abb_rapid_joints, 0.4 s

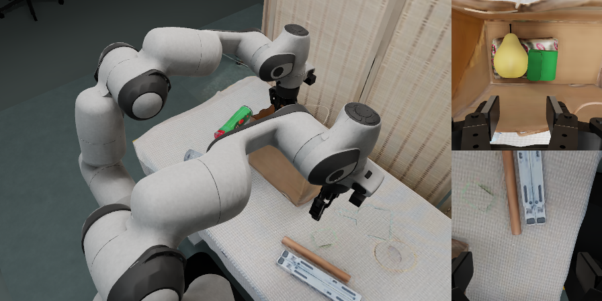R joints -32 -33 35 -133 18 105 27, 408 -180 376, 0 0 -100, -98 -20 0, 85. L joints -1 9 -6 -106 1 115 -56, 600 175 306, 0 0 -100, 6 -100 0, 41. Camera -82 -411 1170, 38 51 -77, 80 -60 0
T_ROB_R: MoveAbsJ [-32.0,-32.5,34.5,-133.1,18.4,104.7,26.8], vmax, fine, tool0;
T_ROB_R: g_MoveTo 84.9;
T_ROB_L: MoveAbsJ [-0.9,9.4,-6.2,-105.7,1.0,115.3,-56.0], vmax, fine, tool0;
T_ROB_L: g_MoveTo 40.5;

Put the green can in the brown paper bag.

T_ROB_R: g_MoveTo 85.0;
T_ROB_L: MoveAbsJ [1.7,8.7,-2.9,-103.6,0.3,112.0,-52.0], vmax, fine, tool0;
T_ROB_L: g_MoveTo 40.6;
